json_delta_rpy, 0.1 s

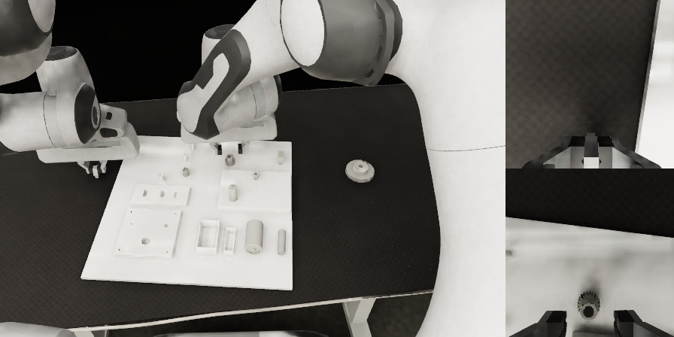R 580 -1 49, -1 0 -100, 0 -100 0, 36. L 562 291 29, -1 1 -100, 1 -100 -1, 9. Camera -122 3 726, 69 -5 -73, -7 -100 0

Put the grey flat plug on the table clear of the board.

{"right": {"position": {"x": 0.9, "y": 0.2, "z": -1.6}, "grip": 0.50}, "left": {"position": {"x": -0.4, "y": -0.1, "z": -0.6}, "grip": 0.00}}
